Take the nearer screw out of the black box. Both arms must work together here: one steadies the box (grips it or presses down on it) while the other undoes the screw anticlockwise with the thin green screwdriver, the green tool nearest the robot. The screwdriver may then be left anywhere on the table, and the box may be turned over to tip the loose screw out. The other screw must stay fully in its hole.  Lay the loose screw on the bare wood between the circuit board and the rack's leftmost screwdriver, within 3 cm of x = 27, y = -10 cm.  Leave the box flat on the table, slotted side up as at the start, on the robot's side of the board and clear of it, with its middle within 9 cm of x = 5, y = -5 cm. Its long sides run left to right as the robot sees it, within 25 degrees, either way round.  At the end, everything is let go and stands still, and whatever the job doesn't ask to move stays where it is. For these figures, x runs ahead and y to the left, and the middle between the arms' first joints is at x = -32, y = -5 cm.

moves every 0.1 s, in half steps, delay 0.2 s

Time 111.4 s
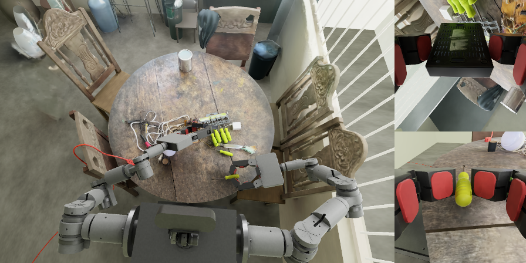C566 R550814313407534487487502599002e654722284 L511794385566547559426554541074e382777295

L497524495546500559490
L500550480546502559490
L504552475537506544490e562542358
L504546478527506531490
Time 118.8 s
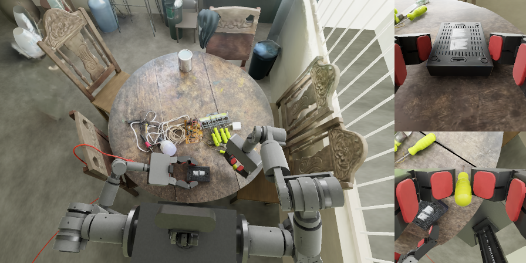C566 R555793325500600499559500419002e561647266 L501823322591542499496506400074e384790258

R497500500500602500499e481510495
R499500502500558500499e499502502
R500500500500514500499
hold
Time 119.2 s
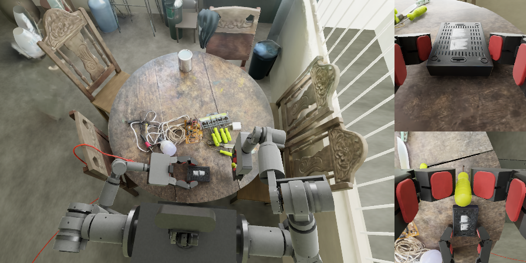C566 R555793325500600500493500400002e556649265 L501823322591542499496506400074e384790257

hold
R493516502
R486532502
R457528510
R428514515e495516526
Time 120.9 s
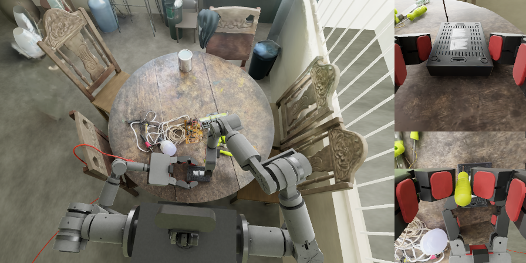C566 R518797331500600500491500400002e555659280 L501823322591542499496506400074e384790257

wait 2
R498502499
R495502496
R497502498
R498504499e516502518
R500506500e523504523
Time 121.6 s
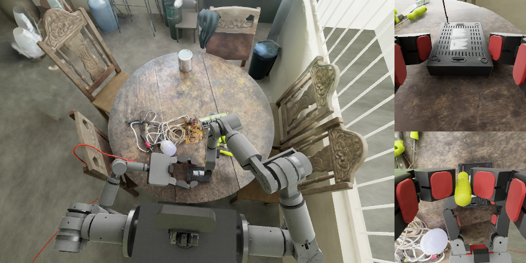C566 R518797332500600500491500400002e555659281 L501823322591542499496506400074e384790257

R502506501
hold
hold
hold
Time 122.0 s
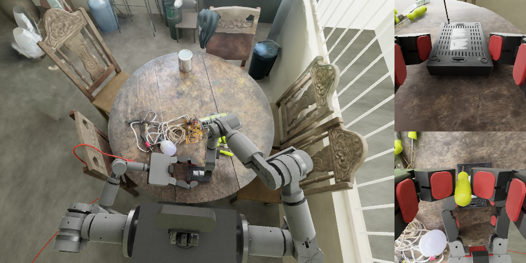C566 R518799331500600500491500400002e558659283 L501823322591542499496506400074e384790257

hold
R501502498
R500504500
R500504500
R500504500e515504517
R499504502e518506519
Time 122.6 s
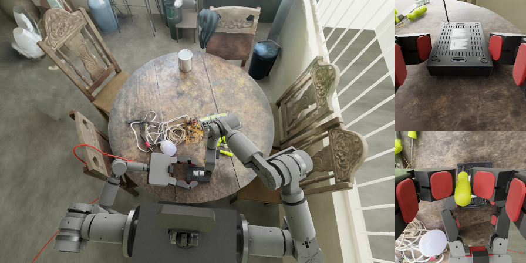C566 R518799331500600500491500400002e558659283 L501823322591542499496506400074e384790257

R503506500
R503506500
R500506500
R500506500
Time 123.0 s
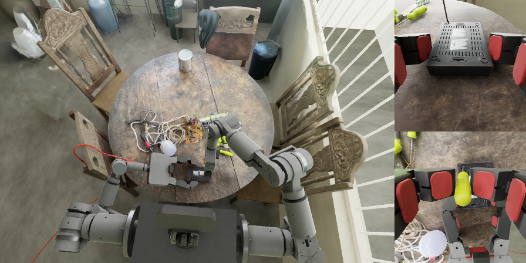C566 R518800331500600500491500400002e560660286 L501823322591542499496506400074e384790257

R500504500e513508515
R500504500e516508518
R502504501
R500506500
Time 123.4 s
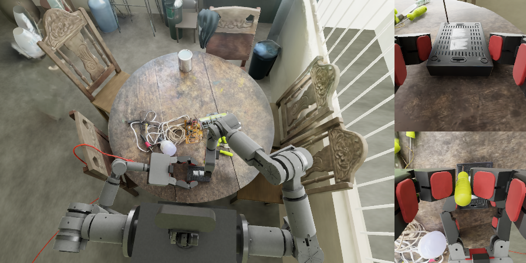C566 R518801331500600500491500400002e561661287 L501823322591542499496506400074e384790257

R500504500
R501504498
R501506498e510508513
Re513508515
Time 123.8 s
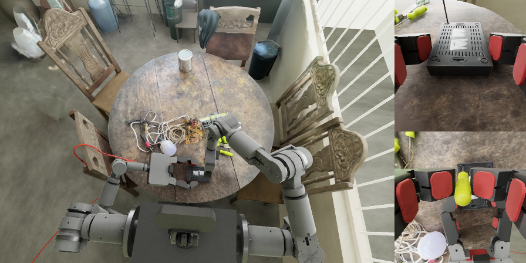C566 R518802331500600500491500400002e563661288 L501823322591542499496506400074e384790257

R502504501
hold
R500504500
R500504500
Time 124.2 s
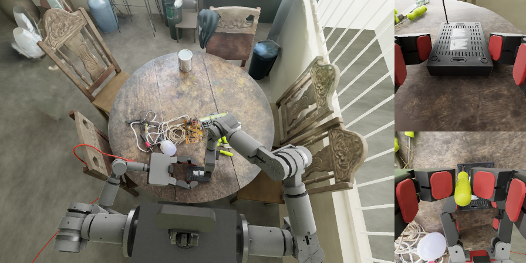C566 R518802331500600500491500400002e564662290 L501823322591542499496506400074e384790257

R501504498
R500500500
R500500500
hold
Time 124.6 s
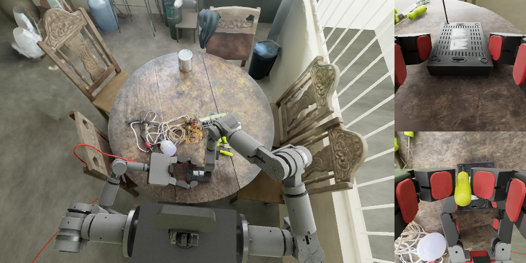C566 R518803331500600500491500400002e564662290 L501824322591542499496505400074e384790257

hold
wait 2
R498500499500484500499
R498500496500466500499
R499502494500460500499
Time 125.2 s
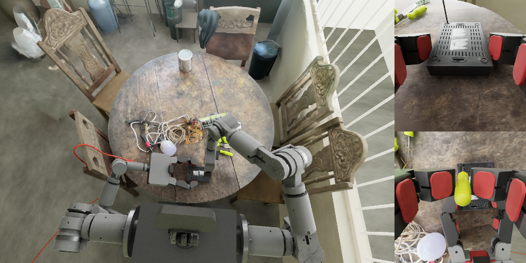C566 R517803331500600500493500400002e564662290 L501824322591542499496505400074e384790257

R498502496500460500499
R498500496500460500499
R499502494500460500499
R499502494500460500499
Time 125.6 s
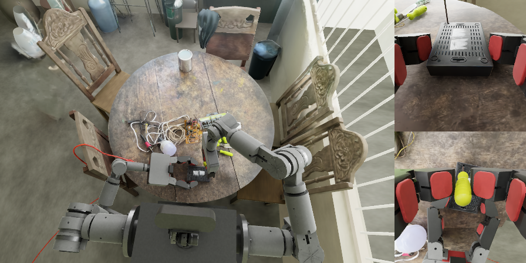C566 R517803330500600500521500402002e566663291 L501824322591542499496505400074e384790257

R499500494500460500499
R499500494500460500499
R501502496500460500499
R502502494501460498499
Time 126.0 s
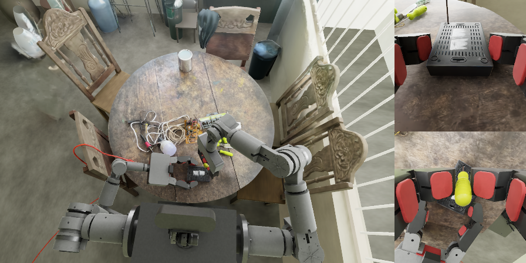C566 R516803329500600500549500413002e568663293 L501824322591542499496505400074e384790257

R501500493500460500499
R502500494500460500499e516508512
R504502495500460500499
R504502495500458500499
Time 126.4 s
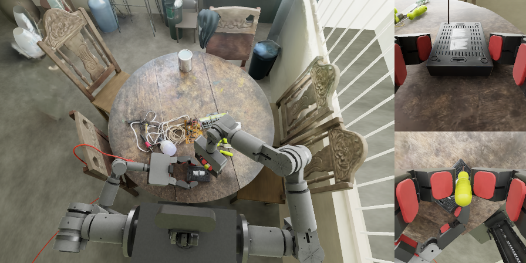C566 R516803328500600500572500430002e570663294 L501824322591542499496505400074e384790257

R504500495500460500499
R504500495501460498499
R504502495501460498499
R504502495500460500499
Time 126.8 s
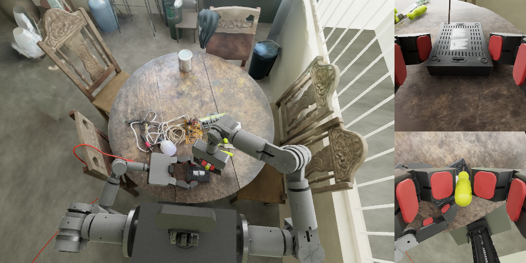C566 R517803327499600500589500454002e573665296 L501824322591542499496505400074e384790257

R505500497500460500499
R505500497500458500499
R505500497500458500499
R505500497500460500499
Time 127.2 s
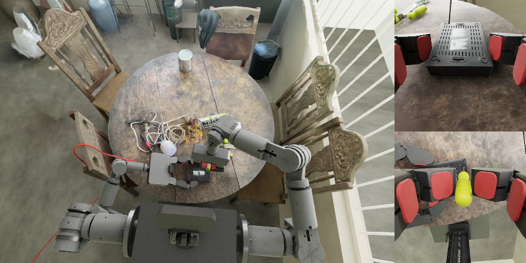C566 R517803326499600500598500482002e575665297 L501824322591542499496505400074e384790257

R505502497500460500499
R506502499500460500499
R506500499501460498499e502500501
R506500499501460498499e501498498
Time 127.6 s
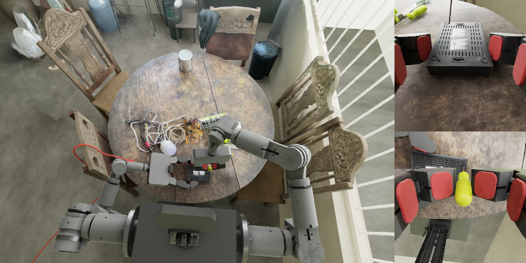C566 R518803325499600499599501512002e577666299 L501824322591542499496505400074e384790257

R505502497500460500499
R507502498500460500499
R506500499500460500499
R506500499500460500499
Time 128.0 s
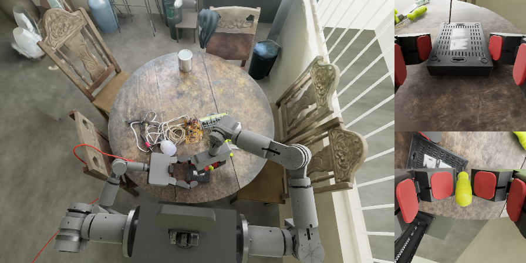C566 R520803325500600499591500541002e578667299 L501824322591542499496506400074e384790257

R506502499500460500499
R506502502500460500499e501498498
R504502501500460500499e498496496
R506500502500462500499
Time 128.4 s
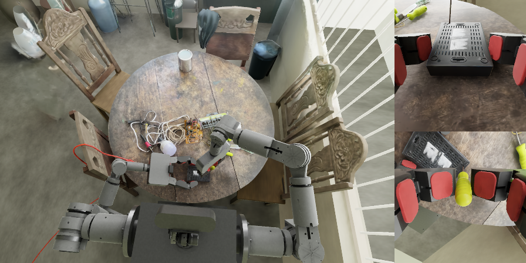C566 R521803325500600499576501566002e580668301 L501824322591542499496505400074e384790257

R506500502500460500499
R506500502500460500499
R504500501500460500499
R506500502500460500499e498494496
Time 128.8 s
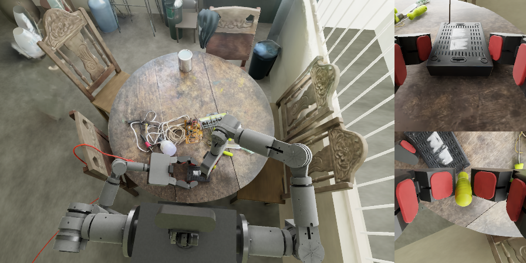C566 R522803325500600499554501584002e581668301 L501824322591542499496505400074e384790257

R505500504500462500499e495492493
R502502501500478500499
R502502501500478500499
R503500502500468500499
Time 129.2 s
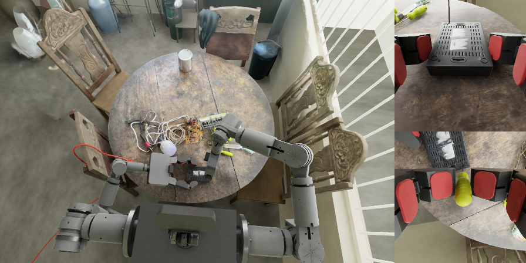C566 R523803326500600499530501595002e582668301 L501824322591542499496505400074e384790257

R502500501500474500499
R502502501500476500499e495494496
R503500502500468500499e497494495
R503500502500476500499
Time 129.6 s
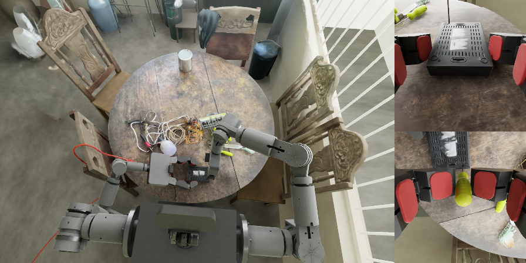C566 R523803326500600499512501599002e582669301 L501824322591542499496505400074e384790257

R503500502500476500499
R502500504500468500499
R502502501500476500499
R502502501500476500499e495494496
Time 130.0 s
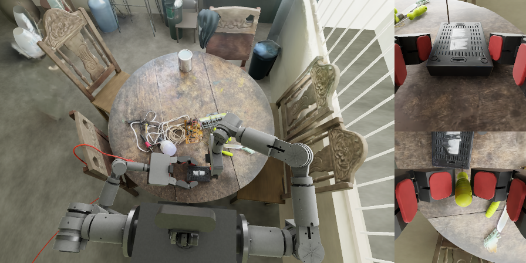C566 R524803327500600499491501600002e582668301 L501824322591542499496505400074e384790257

R500500503500468500499e494494495
R500500503500474500499
R502500501500490500499
hold
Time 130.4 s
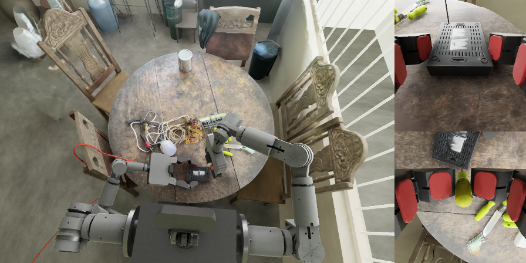C566 R524803328500600499472501596002e582668301 L501824322591542499496505400074e384790257

hold
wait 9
R500500503500484500499
R499500504500466500499
R499500504500460500499
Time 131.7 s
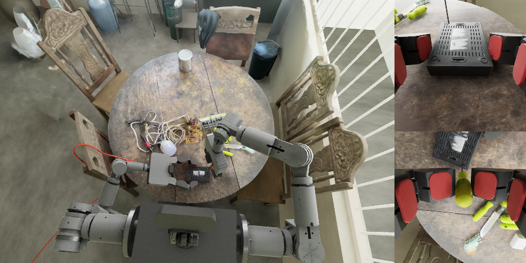C566 R524803328500600499467501595002e582669301 L501824322591542499496505400074e384790257

R499500504500460500499
R499502504500460500499e492496497
R499502504500460500499e491492493
R498500503500462500499
